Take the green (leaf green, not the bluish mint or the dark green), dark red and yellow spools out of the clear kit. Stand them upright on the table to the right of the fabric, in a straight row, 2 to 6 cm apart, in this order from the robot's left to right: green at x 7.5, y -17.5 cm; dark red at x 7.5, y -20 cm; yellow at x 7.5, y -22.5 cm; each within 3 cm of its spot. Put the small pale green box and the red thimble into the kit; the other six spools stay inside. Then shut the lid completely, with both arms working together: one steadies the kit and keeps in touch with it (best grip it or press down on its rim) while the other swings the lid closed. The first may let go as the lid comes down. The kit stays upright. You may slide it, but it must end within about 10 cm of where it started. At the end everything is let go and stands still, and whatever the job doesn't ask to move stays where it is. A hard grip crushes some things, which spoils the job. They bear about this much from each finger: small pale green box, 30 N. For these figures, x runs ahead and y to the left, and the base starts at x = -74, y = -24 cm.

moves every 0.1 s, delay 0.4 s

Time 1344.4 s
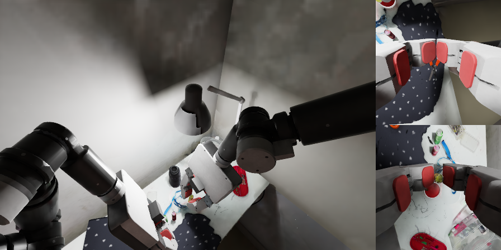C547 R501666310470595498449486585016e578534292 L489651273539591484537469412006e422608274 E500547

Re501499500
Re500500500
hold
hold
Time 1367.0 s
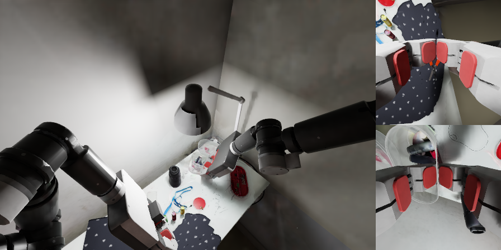C547 R518680350470592525453509412006e585545297 L489651273539591484537469412006e422608274 E500547

R496499498500501500500
R496500498
R497500499500501500500
R498500499
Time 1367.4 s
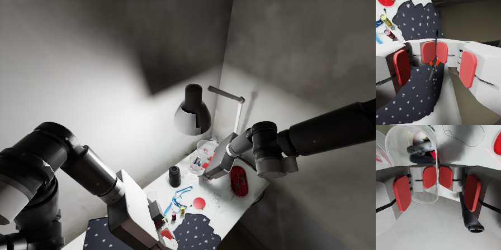C547 R516680349471592526451509413006e582544296 L489651273539591484537469412006e422608274 E500547

R498500499
R498500499501501500500
R497500499
R498500499
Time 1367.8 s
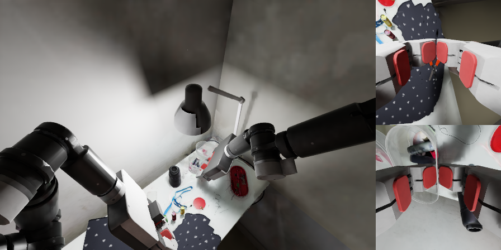C547 R515680348471592526450509414006e580544295 L489651273539591484537469412006e422608274 E500547

R498500499500501500500
R498500499
R498500498
R498500499
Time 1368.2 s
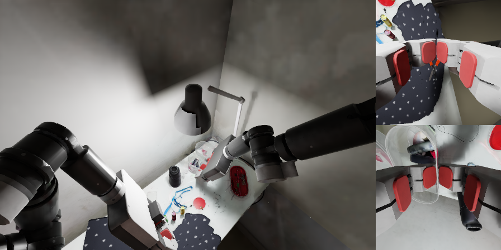C547 R514680348471592527448509415006e578543294 L489651273539591484537469412006e422608274 E500547

R498500500500501500500
R498500499
R498500499
R498500499
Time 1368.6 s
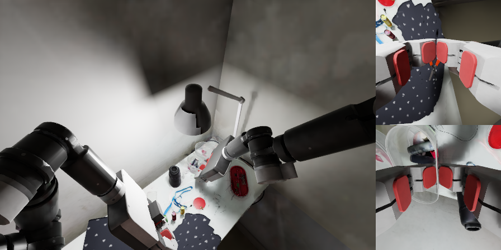C547 R513680347472592527448509415006e577542294 L489651273539591484537469412006e422608274 E500547

R498500499500501500500
R498501499
hold
hold
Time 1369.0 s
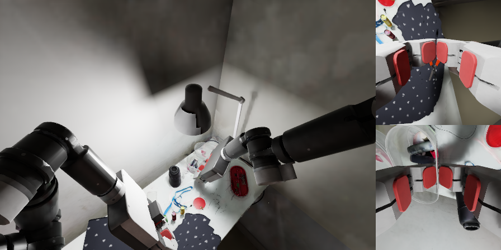C547 R512680347472592528447509416006e576542293 L489651273539591484537469412006e422608274 E500547

hold
hold
hold
R500500500500500500525
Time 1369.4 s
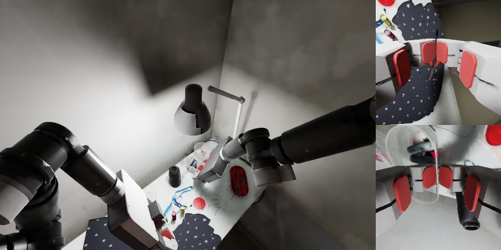C547 R512680347472592528446509416006e575542293 L489651273539591484537469412006e422608274 E500547

R500500500500500500525
R500500500500500500507
hold
R500494500
R500489500
R500487500
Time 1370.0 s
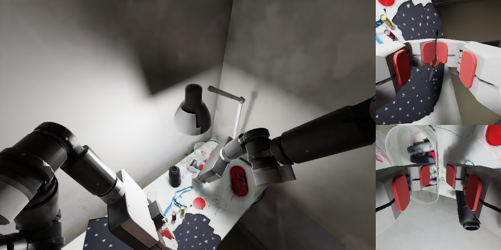C547 R512680347472592528446509416030e575542293 L489651273539591484537469412006e422608274 E500547

R500486501
R500486501
R500486500
R500486500
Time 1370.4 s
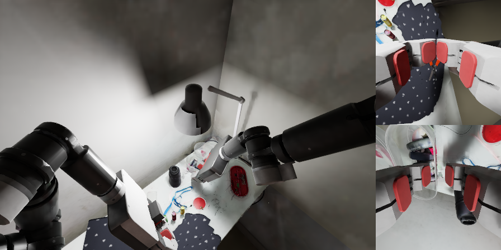C547 R511678346472592528447509416030e575540293 L489651273539591484537469412006e422608274 E500547

R499486501
R499487501
R500489500
R500490500
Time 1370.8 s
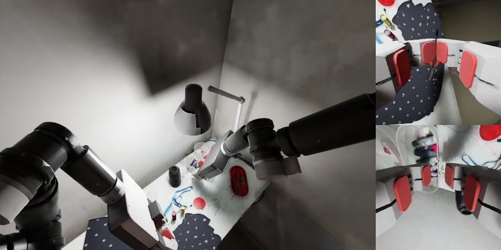C547 R511672346472592528447510416030e578537292 L489651273539591484537469412006e422608274 E500547

R500490500
R500494500
hold
hold
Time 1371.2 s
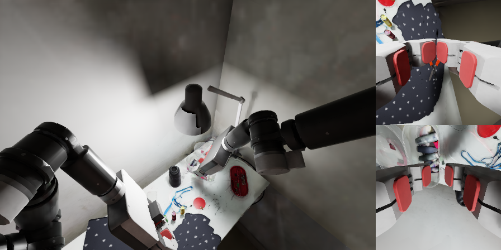C547 R511666346472592528447510416030e579534292 L489651273539591484537469412006e422608274 E500547

hold
R500498500500498499529
R500496499501496499529
R500494497503492498508
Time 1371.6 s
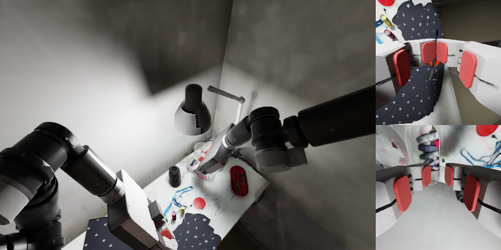C547 R511664346472592528447510416030e580532292 L489651273539591484537469412006e422608274 E500547

R501491496504489497500
R501489496504488496500
R502488496505486495500
R500492497503491498500
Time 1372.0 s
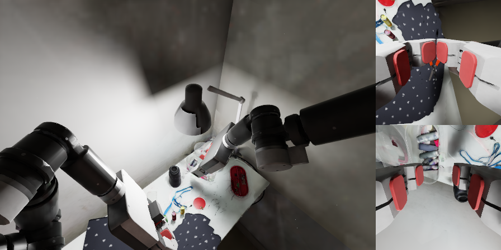C547 R511663345472592528451511413060e581532292 L489651273539591484537469412006e422608274 E500547

R501492497503491497500
R503488496505486495500
R502492497503491497500
R503493497504491497500
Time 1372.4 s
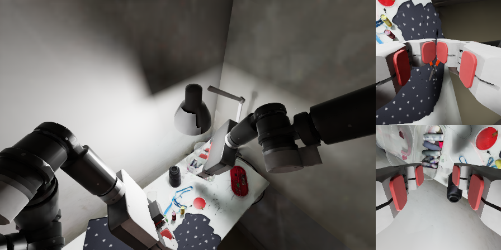C547 R512659344472592528469519407059e583528290 L489651273539591484537469412006e422608274 E500547

R504490496506486495500
R505489496506484494500
R505490496505484495500
R506490498506485495500
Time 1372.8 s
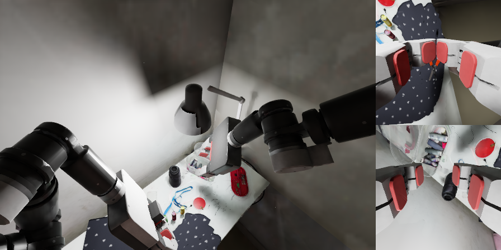C547 R513655342472592529486526405059e585525289 L489651273539591484537469412006e422608274 E500547

R507491499507485494500
R507492500506486494500
R507493501505488495500
R506495501504491496500
